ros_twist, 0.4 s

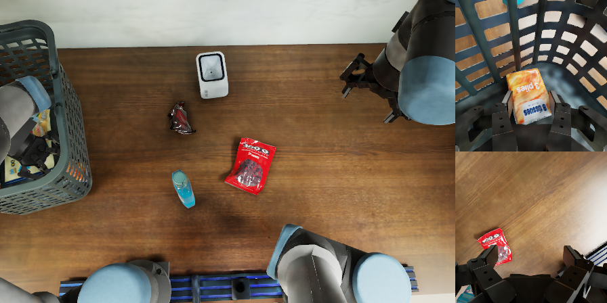R 332 -246 340, 1 -1 -100, -64 -77 0, 85. L 315 464 61, -29 -61 -73, -94 34 9, 46. Camera 19 57 894, 37 -4 -93, -4 -100 2

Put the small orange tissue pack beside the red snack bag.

right_twist: {linear: {x: 0.000, y: 0.000, z: 0.000}, angular: {x: 0.00, y: 0.00, z: 0.00}}
right_gripper: {position: 0.085}
left_twist: {linear: {x: -0.001, y: 0.000, z: 0.057}, angular: {x: 0.00, y: 0.00, z: 0.00}}
left_gripper: {position: 0.006}
